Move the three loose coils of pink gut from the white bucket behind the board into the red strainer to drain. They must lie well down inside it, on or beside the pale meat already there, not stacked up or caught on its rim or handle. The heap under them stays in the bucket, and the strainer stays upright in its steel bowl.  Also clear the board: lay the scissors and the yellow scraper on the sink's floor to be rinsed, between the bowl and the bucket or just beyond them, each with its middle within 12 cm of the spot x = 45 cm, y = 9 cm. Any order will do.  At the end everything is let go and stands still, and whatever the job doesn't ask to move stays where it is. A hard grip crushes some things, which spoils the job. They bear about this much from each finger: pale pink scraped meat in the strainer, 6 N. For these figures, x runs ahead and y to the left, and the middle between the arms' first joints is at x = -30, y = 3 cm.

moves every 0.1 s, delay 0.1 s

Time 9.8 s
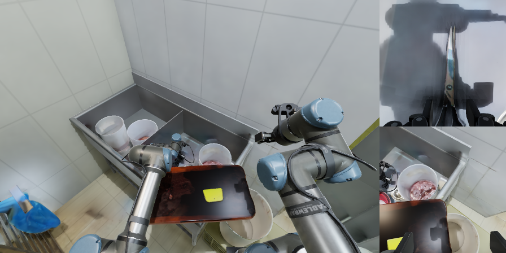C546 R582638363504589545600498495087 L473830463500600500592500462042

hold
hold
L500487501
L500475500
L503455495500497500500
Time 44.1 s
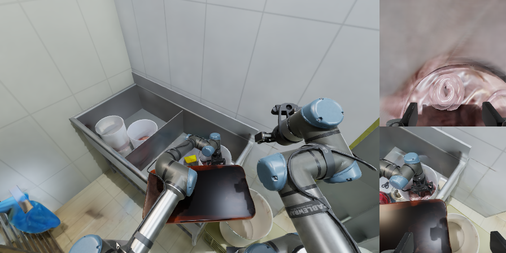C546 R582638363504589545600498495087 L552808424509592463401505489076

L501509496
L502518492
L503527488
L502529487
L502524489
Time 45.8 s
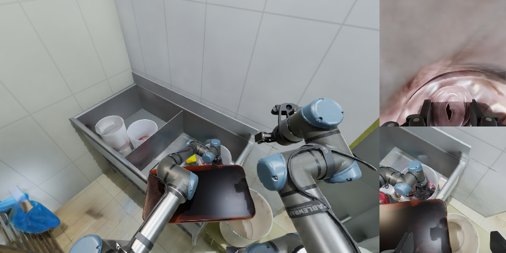C546 R582638363504589545600498495087 L554820419508592463401505489047

hold
hold
hold
hold
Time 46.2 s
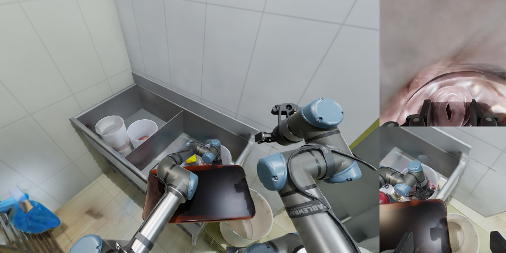C546 R582638363504589545600498495087 L554820419509592463401505489047

L499488505
L498477509
L495458514
L493448517500499501490
L488434514499498501490
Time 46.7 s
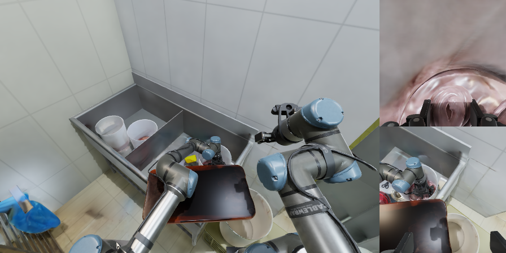C546 R582638363504589545600498495087 L552808423508592463401505489047

L485429511499496502490
L479424506498495502490
L477426504498495503490
L470429501498494503490
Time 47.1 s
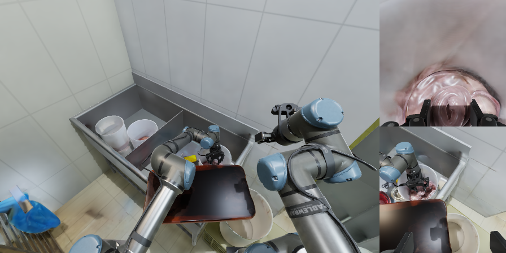C546 R582638363504589545600498495087 L546782425508592461401502484047

L466432500498494503490
L453442497497493502490
L444450495497494502490
L433469492497493502490
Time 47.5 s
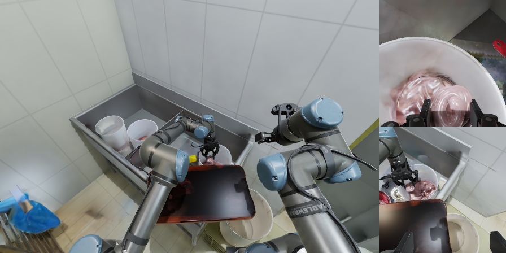C546 R582638363504589545600498495087 L531761423508590458403498476047

L429483491497493502490
L427506491496493501490
L429518490495494501490
L434534492495495501490
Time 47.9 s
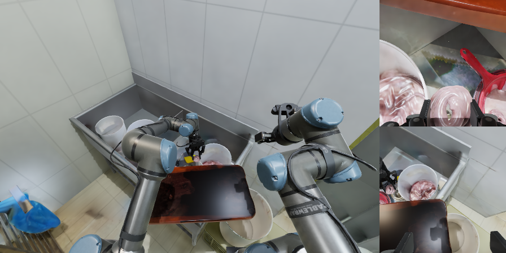C546 R582638363504589545600498495087 L506760419511588454405495468047

L437540491495495501490
L442548493496495501490
L445553491495494502490
L449558490496495502490
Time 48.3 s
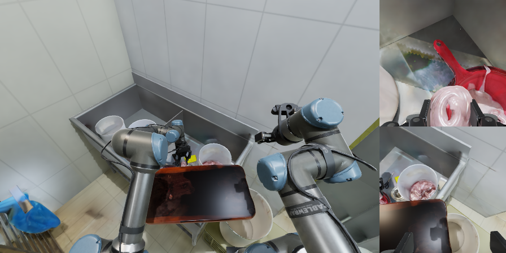C546 R582638363504589545600498495087 L484775415513586450408492462047

L451560489495495502490
L455562486496496502490
L458562485496495502490
L469559481497496502490
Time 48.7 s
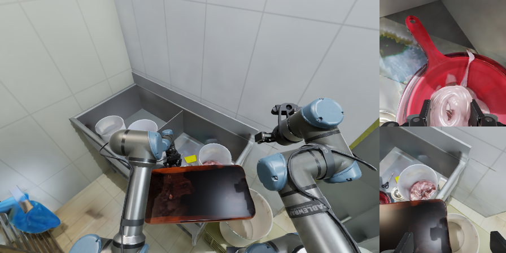C546 R582638363504589545600498495087 L468797410514584447410487457047

L476555479497497501490
L489546478
L495539478
L501528482
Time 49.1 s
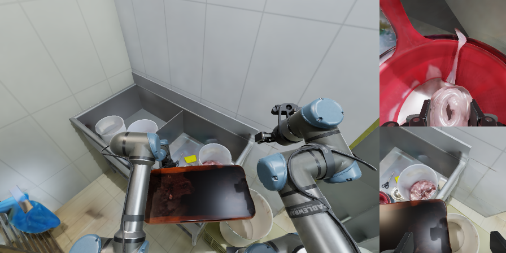C546 R582638363504589545600498495087 L463814403514582445412486455047

L502521485
L502511492
L501506495
L500501498500500500518
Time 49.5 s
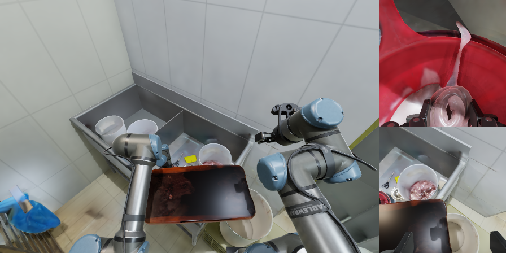C546 R582638363504589545600498495087 L464819400514582445412486455047

L500501499500500500518
L500501499500500500518
L500500500500500500514
hold
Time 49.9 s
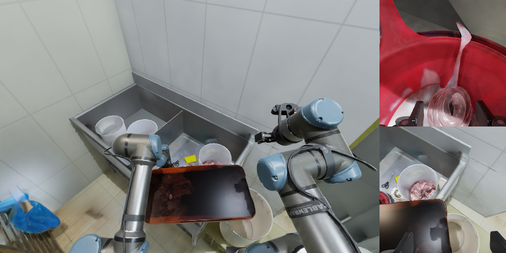C546 R582638363504589545600498495087 L464819399514582445412486455064

hold
hold
L498489507
L497478515
L494460528500500500506
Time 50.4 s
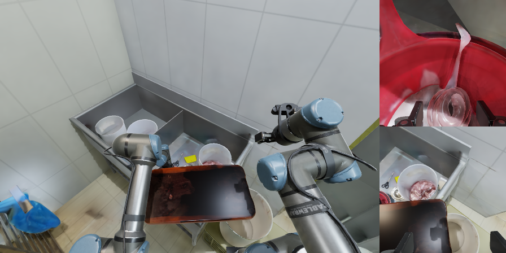C546 R582638363504589545600498495087 L463816401514582445412485455064

L492451535501500500506
L491448536501500500517
L492451533501500500511
L494461527500500500517
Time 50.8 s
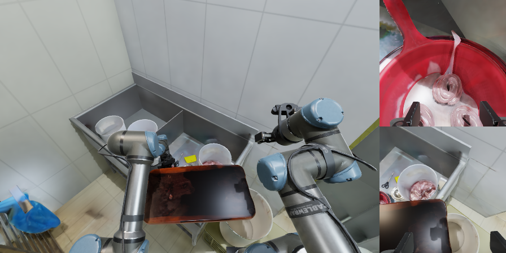C546 R582638363504589545600498495087 L460799412514582445412486455081

L495467523500500500507
L497482513500500500506
L498491507
L499498502
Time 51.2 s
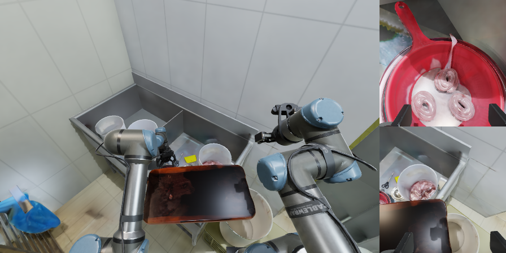C546 R582638363504589545600498495087 L459791417514582445412485455087

L499498502
L499498502
hold
hold
hold
